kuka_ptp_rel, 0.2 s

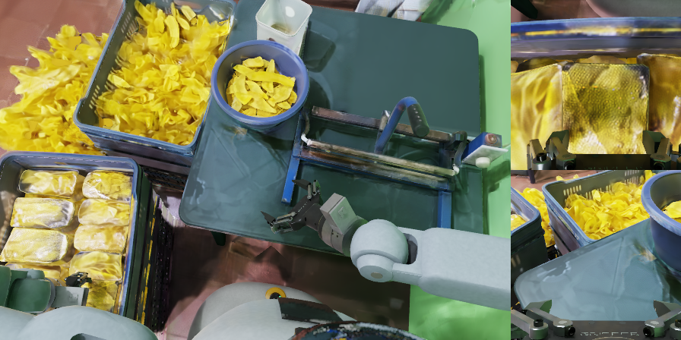R joints 3 40 -74 128 74 -19 31, 346 51 180, 41 63 -66, 82 -57 -4, 103. L joints 93 13 23 -108 -14 8 1, 50 500 -19, 0 0 -100, -99 -10 0, 72. Camera 110 63 1027, 33 5 -94, 16 -99 0

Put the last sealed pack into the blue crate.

R: GRIP(103.1)
L: PTP_REL {A1 0.08, A2 -1.95, A3 -0.98, A4 1.21, A5 0.98, A6 0.56, A7 1.21}
L: GRIP(84.6)
